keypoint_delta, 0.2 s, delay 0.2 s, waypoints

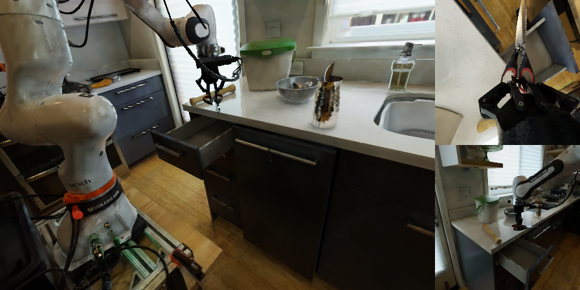R -59 297 930, -3 100 -2, -99 -3 -16, 23. Camera 368, -7 50 86, 99 13 0

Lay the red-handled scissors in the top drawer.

R433505497483498500528501510
